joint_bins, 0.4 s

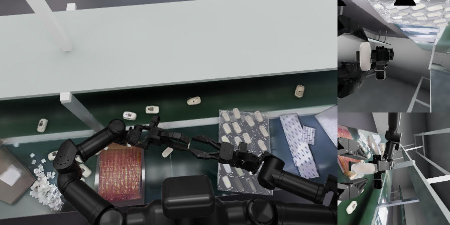R joints 97 -79 -52 -146 -60 -23 19, 284 -75 272, 36 93 -6, 91 -37 -19, 48. L joints 106 129 87 -101 159 57 -16, 283 -57 273, -36 -93 7, 19 -1 98, 73. Camera 77 42 1265, 35 -2 -94, -9 -100 -1

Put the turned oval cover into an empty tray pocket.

128 124 129 128 126 129 124 105 128 129 128 126 129 125 129 163
